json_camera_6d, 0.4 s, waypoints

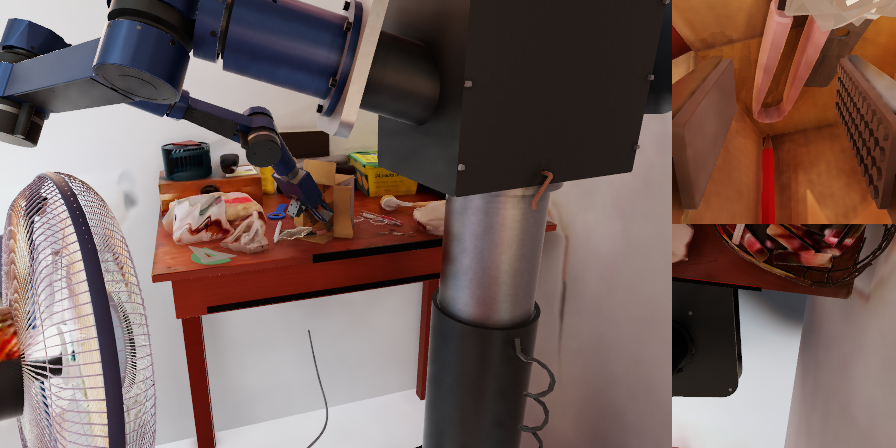R 464 -253 1149, -1 94 34, 91 -13 38, 75. L -35 -4 1128, 34 56 75, -75 -32 58, 37. Camera 405, 0 -94 -33
{"right": {"position": [0.464, -0.253, 1.149], "rotation": [-0.403, -0.320, 0.857, 0.915, -0.130, 0.382], "gripper": 0.075}, "left": {"position": [-0.035, -0.004, 1.128], "rotation": [-0.568, 0.761, -0.313, -0.749, -0.321, 0.580], "gripper": 0.037}}

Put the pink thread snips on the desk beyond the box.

{"right": {"position": [0.464, -0.253, 1.149], "rotation": [-0.402, -0.320, 0.858, 0.916, -0.129, 0.380], "gripper": 0.075}, "left": {"position": [-0.028, 0.003, 1.141], "rotation": [-0.563, 0.764, -0.316, -0.751, -0.313, 0.582], "gripper": 0.003}}
